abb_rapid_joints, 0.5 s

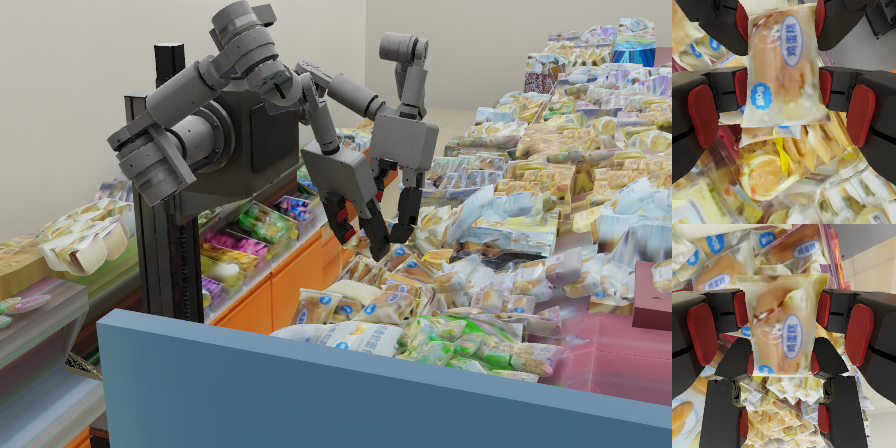R joints 34 94 -7 -106 -75 -55 48, 307 36 164, 16 37 -92, -89 46 3, 77. L joints -156 -97 138 -95 -72 119 32, 337 91 183, -12 -26 -96, -84 54 -4, 76. Camera 853 -1681 880, -32 88 -34, 94 34 0
T_ROB_R: MoveAbsJ [34.3,93.8,-7.3,-105.7,-75.4,-55.0,47.6], vmax, fine, tool0;
T_ROB_R: g_MoveTo 77.2;
T_ROB_L: MoveAbsJ [-155.9,-97.2,138.1,-95.4,-71.8,118.6,32.1], vmax, fine, tool0;
T_ROB_L: g_MoveTo 75.9;

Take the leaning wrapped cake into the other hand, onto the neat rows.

T_ROB_R: MoveAbsJ [34.3,93.8,-7.3,-105.7,-75.4,-55.0,47.4], vmax, fine, tool0;
T_ROB_R: g_MoveTo 75.2;
T_ROB_L: MoveAbsJ [-155.9,-97.2,138.1,-95.4,-71.8,118.6,32.2], vmax, fine, tool0;
T_ROB_L: g_MoveTo 105.7;
